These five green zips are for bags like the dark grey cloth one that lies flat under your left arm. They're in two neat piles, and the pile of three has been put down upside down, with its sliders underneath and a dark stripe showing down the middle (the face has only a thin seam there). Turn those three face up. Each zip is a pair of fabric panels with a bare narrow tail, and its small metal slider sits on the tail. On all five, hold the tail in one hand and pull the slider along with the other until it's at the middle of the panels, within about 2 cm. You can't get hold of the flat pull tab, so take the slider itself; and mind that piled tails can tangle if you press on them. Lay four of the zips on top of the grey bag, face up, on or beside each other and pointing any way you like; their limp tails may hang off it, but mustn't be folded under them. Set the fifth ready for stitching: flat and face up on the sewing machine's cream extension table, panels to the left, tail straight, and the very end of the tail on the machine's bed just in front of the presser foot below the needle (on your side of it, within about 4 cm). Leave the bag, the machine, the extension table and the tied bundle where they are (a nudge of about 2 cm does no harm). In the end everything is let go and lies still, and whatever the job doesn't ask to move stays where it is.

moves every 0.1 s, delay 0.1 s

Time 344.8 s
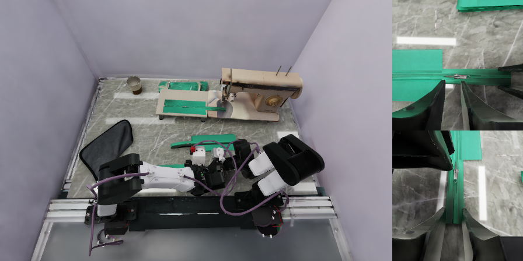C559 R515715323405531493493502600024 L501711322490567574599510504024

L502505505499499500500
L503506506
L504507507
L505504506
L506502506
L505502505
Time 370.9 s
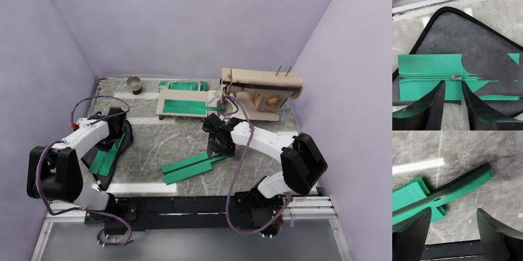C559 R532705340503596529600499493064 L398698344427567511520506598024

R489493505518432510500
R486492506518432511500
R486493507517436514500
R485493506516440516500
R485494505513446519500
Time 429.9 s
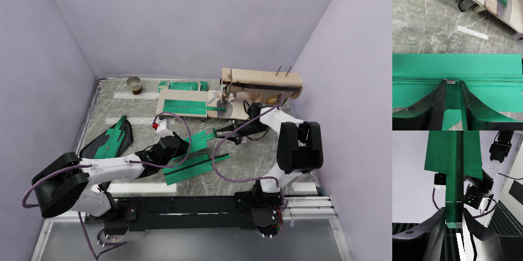C559 R524676348408538491517518403025 L492694349533548582580441502021

L493515497
L495516496
L496517496
L496519495497500502500
L496520495497500502500
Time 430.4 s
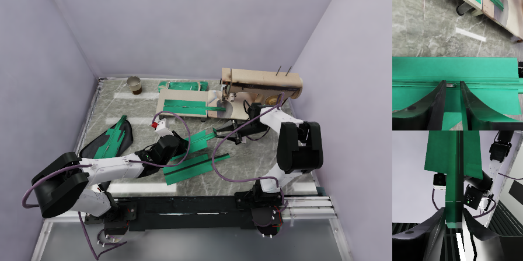C559 R524676348408538491517518403025 L492693350533546582580439502022

L496521495497500503500
L496523495497500504500
L496524495496500504500
L496525495496500504500
L496523495496500504500
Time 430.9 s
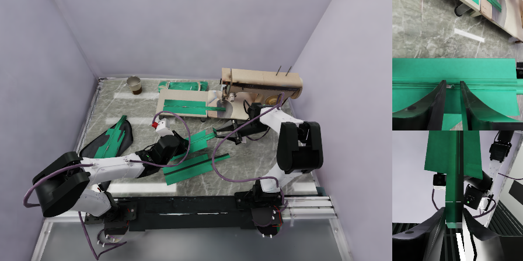C559 R524676348408538491517518403025 L493693350533545583579439502022

L496522495497500504500
L496521494497500503500
L496521494497500503500
L495521494497500504500
L494522494496500504500
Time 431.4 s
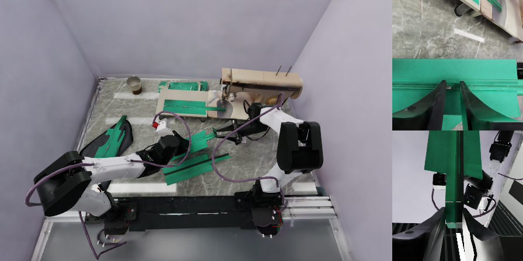C559 R524676348408538491517518403025 L493693351533545583579439502022

L494521494496500504500
L495514496497500503500
L499505498
hold
hold
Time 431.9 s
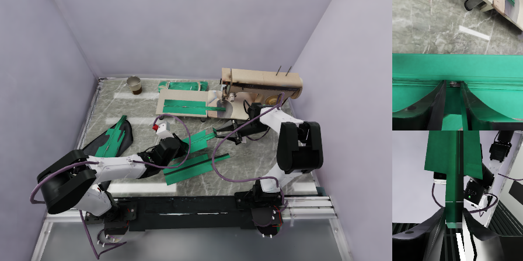C559 R524676348408538491517518403025 L492698349532549581581441504022

hold
L501503499
L503504499
L502504499
L502504500
L502503499500501500479
L502504499500501501479
L501504498499501501486
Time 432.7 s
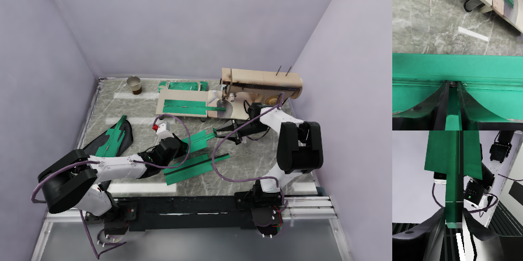C559 R524676349408538492516518403025 L492698350531548582580441504012

L501504498499501501491
L501504498499501501491
L501504498499501501491
L498501497
L495497496
L495498496
L496498496
L496498495
L496498495
L496498496
L496498496
L496498496
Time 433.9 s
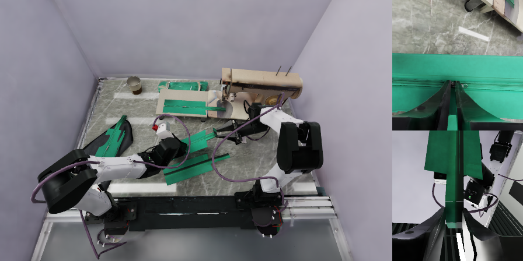C559 R524676348408538491516518403025 L491698350531548582581441504009

L498497497
L500497498
R500499502 L502497500
R501500502 L502498501
R500500502 L502497501
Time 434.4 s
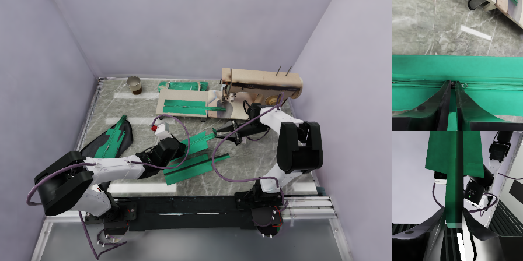C559 R524676348408538491517517403025 L490698348530550581581442505009

L502498501
L503498500
L502498501
L502498501
L502498501
L502498500
L502498501
L502498501
L502498501
L502498500
L502498501
L501498501
L501498501
R500499501500500500538 L501498501
R500499501500500500538 L502499500
R500499501500500500536
L499499502
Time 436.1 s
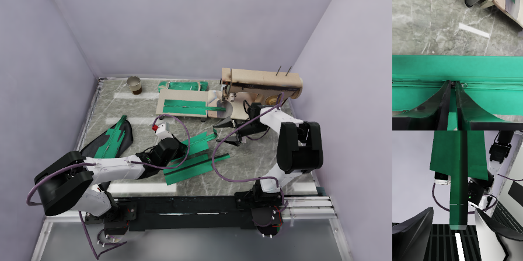C559 R524676349408538492517519403060 L491698348533550580581441503010

L497499503
L497499503
L497499502
R507496499 L495498501
R514494498 L492496500
R525489497502498500500 L483491498500498502491
R534489495506496501500 L474487496500498503491
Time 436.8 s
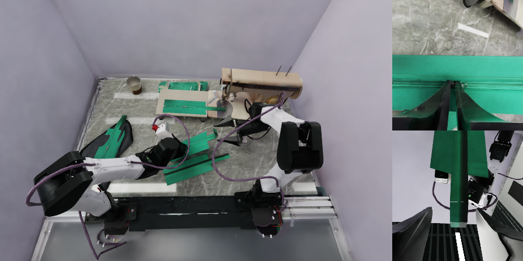C559 R526674349408538492516519403062 L491697348534549581580440503010

R528494488516488503500 L460488497496497510491
R518501480526480504500 L450493498491497518491
R507506474535474504500 L443499501485497528491
R503509473542471504500 L441498504481497535491
R502510474546470505500 L440495505478497538491
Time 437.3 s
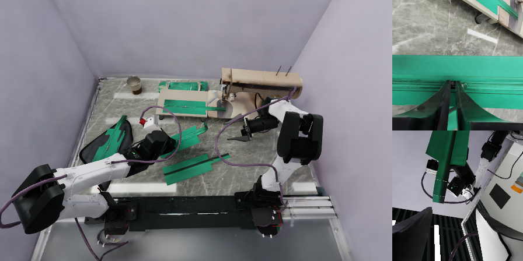C559 R534672348406533491523544413062 L478688351523554581586449509010

R502511475547469505500 L435498502476497541491
R503512477547469506500 L428505499474494540491
R504513477547470506500 L422510497474491539491
R504513478547470506500 L414509495477485531491
R504513478547469506500 L410504495482480523491
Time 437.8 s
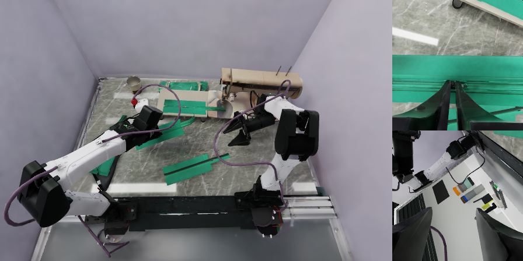C559 R533673342407533482538584460062 L457682357493572569596486525010

R505512479548469506500 L407502496486474515491
R505511479549469506500 L408499498490471510491
R506514481550470506500 L415497499492470507491
R506516483551470507500 L422497500494469505491
R506527489551469506500 L437504499493467505491
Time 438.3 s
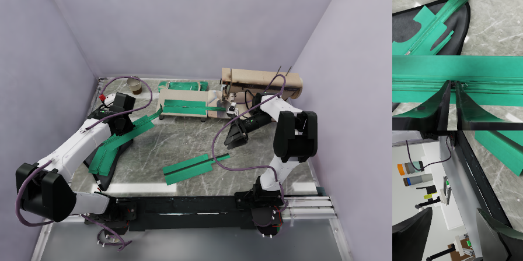C559 R533677337411537473532592522062 L423682359462576552582501557010

R506540495550469506500 L448512498491465505491
R506551500550469506506 L462520495489463505491
R507555504551470506506 L469523492488460506491
R507556507552470506506 L472522490488460506491
R506556510552470506500 L474520487489460507491
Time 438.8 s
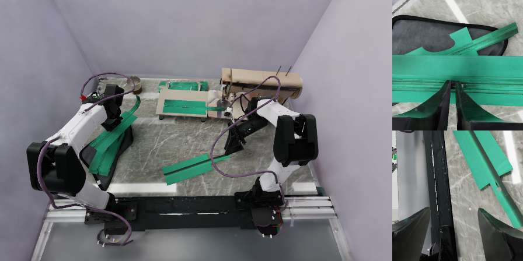C559 R533688336416544469508567574067 L408687363444578527553509585009

R505555512553470506500 L477514484490468507491
R505553513553470506500 L481508483492474507491
R505545511545475505500 L486502482493484506491
R505536511538479503500 L489498485494490505491
R504523509527485501500 L490498486493494505491
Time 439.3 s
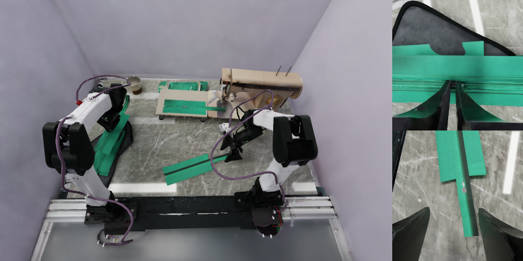C559 R533705338419552471478520596068 L403692363438578505524513596010

R504516505518490499500 L490498487493495505491
R504510501510493498500 L491498488493496505491
R504509497506495497500 L491500489493497504491
R505508495503496496500 L492500489493498504491
R505508494502496496500 L494500491495499502491
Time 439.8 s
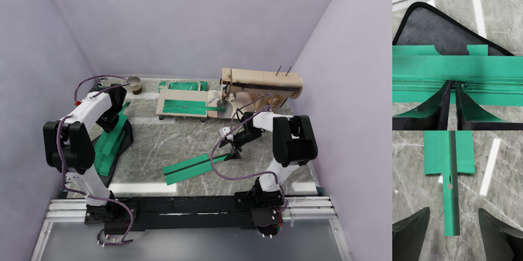C559 R533708342420554474471502596068 L402692362436577501520516597010

R504506494501497496500 L497499493496499502491
R503504496501498497500 L499498497
R502502498
hold
hold
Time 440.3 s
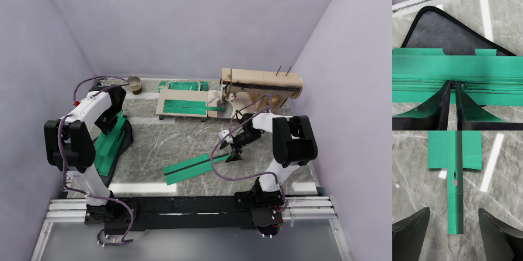C559 R535710340423557472468502595068 L400692359434575497518520596010

L502501501
L502501501
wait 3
R496502499 L500506498502501499491
R493505498499499501500 L500511495504501498491
R491509497 L499522488508501498491
R492511498 L498529482511501497491
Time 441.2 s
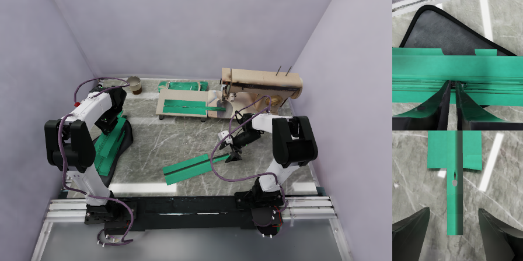C559 R534711340423558472466500594068 L400694359434575497518521596010

R494513498 L497526484514501497491
R495514499497502501500 L497522491516501496491
R496513499497502501500 L498517497514501496491
R496513499496501501500 L499514497510502497491
R497509499496501501500 L500509498508502497491
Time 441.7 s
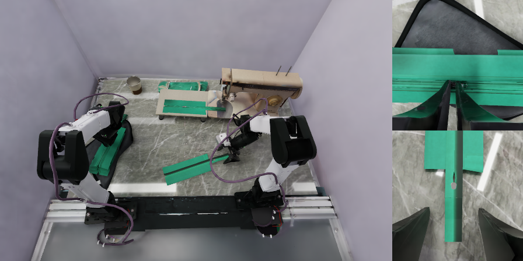C559 R533714340424559473465499594068 L399705350434575503518512598010

R497507498496501501500 L501506497506502497491
R497504498496501501500 L501503498505502497491
R497504497496501501500 L502501499503501497491
R497504497496501501500 L502501498502501497515
R498504497496501501500 L502500498502501497515
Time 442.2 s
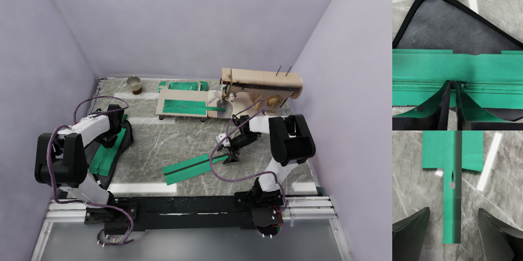C559 R532715340424559473465498594068 L398707350434575506518509598010

R498503497496501501500 L502500498502501497514
R498502497497501501500 L502500498502501497500
R498500499 L502500498502501497500
R498499500 L502501498
R498498500
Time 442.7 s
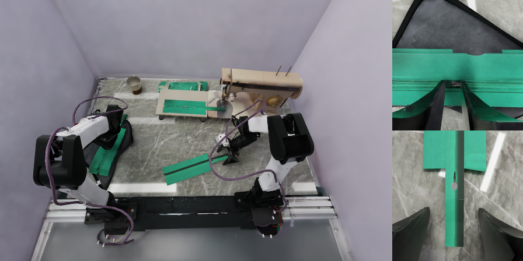C559 R532716339424558472466502594068 L399706349435576507519507598024

hold
hold
L500495500
L499490500
L499483500
L499478501
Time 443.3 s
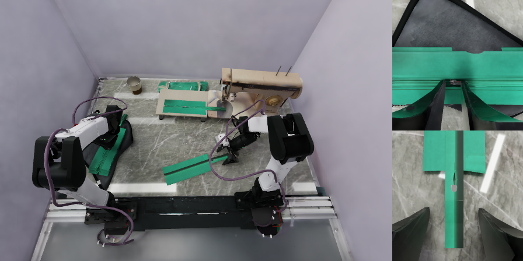C559 R532716339423557471466502594068 L399706349437577508520506598024

L499475502
L499476503
L499479502
L500484501
L500484502
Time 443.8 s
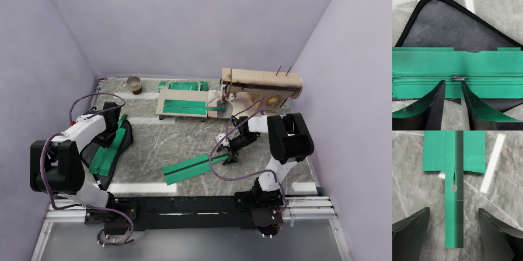C559 R532716339423557471466502594068 L399701349437577508520505598024

L500483502
L500482503
L500483504
L500486503
L500489503
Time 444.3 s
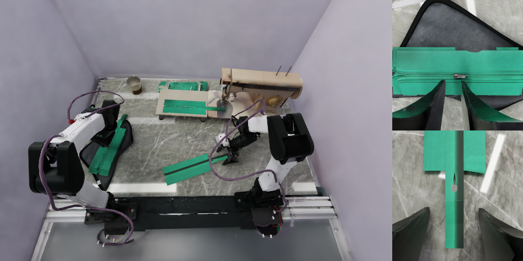C559 R532716339423557471466502594068 L399698349437577508520506598024

L500490503
L500490504
L500490504
L500492504
L500495502
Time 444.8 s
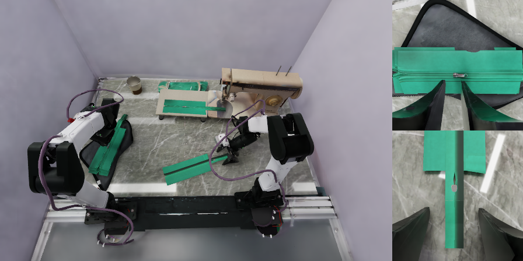C559 R532716339423557471466502594068 L399696349437577508520506598024

hold
hold
hold
hold
hold
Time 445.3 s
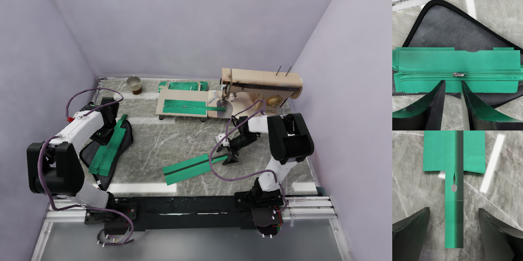C559 R532716339423557472466501594068 L399695349437577508520506598024

hold
R501501500500500500460
R501501500500500500460
R501501500500500500460
R500500501500500500470
R500500501500500500474
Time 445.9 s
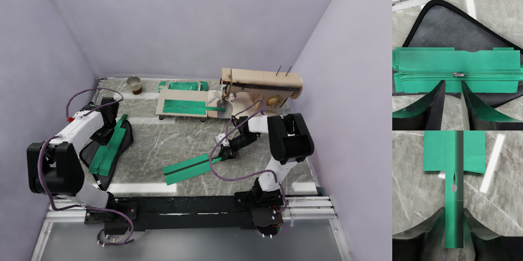C559 R532716339423557472466501594026 L399695349437577508520506598024

R500500501500500500476
R500500501500500500476
R500500501500500500476
R500493500500500499490
R499486500500500498490
R498475499501500496490
R497465499501500495490
R497465500501500494490
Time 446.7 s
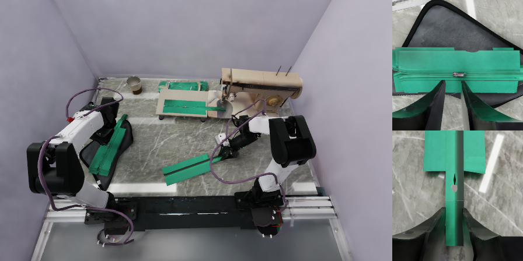C559 R531712339423558472466500594025 L399695349437577508519506598024

R499469501500501493490
R502482499498501493490
R503491498497501494490
R504497499497501495490
R503498501498501496490
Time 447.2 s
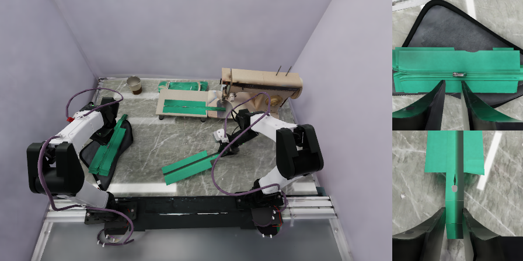C559 R530704338425560473466499594025 L399695349437577508519506598024

R503498502499501496490
R502498503500501496490
R502498503500500497490
R501498502
R501499502
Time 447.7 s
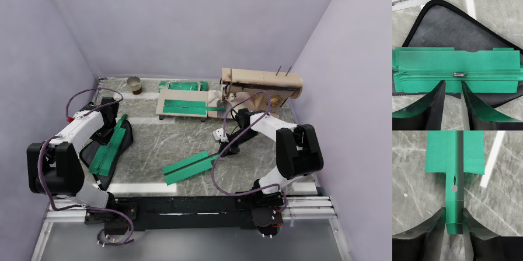C559 R530703339427562473467502594025 L399695349437577508519506598024

hold
hold
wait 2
R498494499499501498490
R496487497498502496490
R490471494495505491490
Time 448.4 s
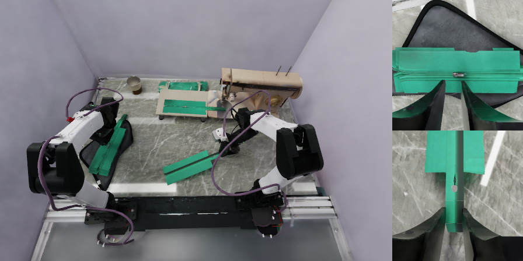C559 R530703339428563472467503594025 L399695349437577508519506598024

R486457491493507487490
R483450488486513483490
R483451485480519480490
R485460482472525478490
R486466481467529477490
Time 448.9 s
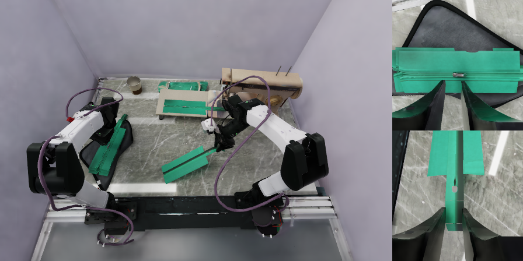C559 R522685337435571473475514596025 L399695349436577508519506598024

R488473484464532478490 L508498499501503499500
R488480487462534479490 L515495499503506498500
R489485490461534481490 L536488498507513496500
R488485492462534483490 L554481495511520493500
R488486496463534486490 L570477492514525491500
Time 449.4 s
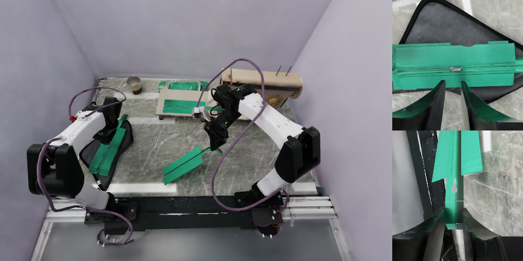C559 R517674333441573466515551585025 L404693350437577515526502597024

R487486498463534489490 L577478489514527488500
R487487502464535493490 L579482489512527487500
R486488505464536495490 L580485488511528487500
R488489509464536496490 L579486488511528487500
R488491511464536497490 L580484489512528487500
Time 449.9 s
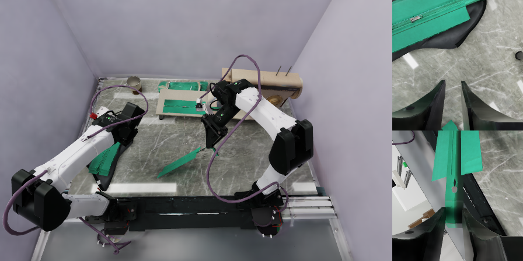C559 R514670333437569463551572547025 L433681349457575551559480578024

R490495513463535498490 L580482491513527487500
R493500515463535499490 L580481492513528487500
R496504517462534500490 L581477495514528486500
R497507519463534500490 L582472497516528486500
R500508519463533501490 L584468497517530486500
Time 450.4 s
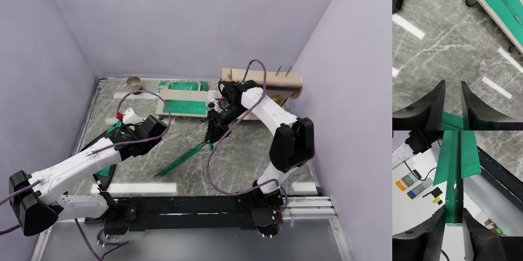C559 R514668337427559467565575490025 L463674345488568572579462549024

R502509519463533502490 L587465498517531486500
R506511518463532503490 L585468500516529487500
R509512517463531502490 L584473502514527488500
R511511514464530503490 L577485504511521490500
R512509513465530503490 L570493505508516492500
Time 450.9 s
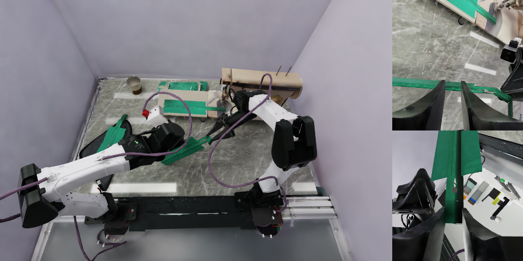C559 R517672343416549475552556436025 L490666344519554582584448515024

R512508511466530504490 L561499506505511493500
R513505510469529504490 L555502506503508494500
R510501509476523504490 L543500504503506494500
R507499508481518505490 L534498502502505494500
R503498506489511505490 L523494500502504494500
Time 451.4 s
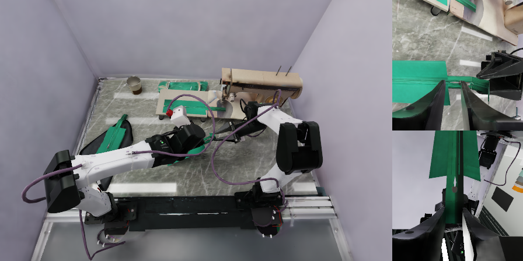C559 R522677345411543486526524406025 L508670346527552581584446506024

R501498503494507505490 L517491500502503494500
R500497502497504505490 L513490500502503495500
R500497501499503505490 L512492499502503495500
R500497500500502505490 L511493499502503496500
R500497499500502505490 L511493499502503496500
